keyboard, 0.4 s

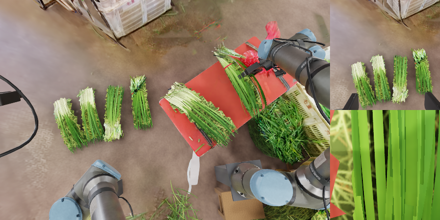R 361 868 381, -72 58 -37, -52 -81 -26, 87. L -464 479 167, -9 87 48, 99 5 11, 88. Camera 1329, -2 97 25, 100 2 0

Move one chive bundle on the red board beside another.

R> r2 x1
